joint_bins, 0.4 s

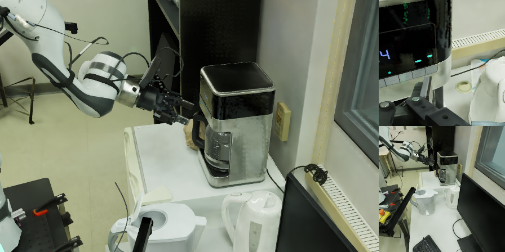R joints 19 -3 -9 -140 -115 137 -38, 609 1 296, 81 -48 -35, -52 -85 -2, 84. Camera 130 -1089 1005, 34 78 -53, 92 -40 0

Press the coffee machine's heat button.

129 128 128 128 130 127 128 243
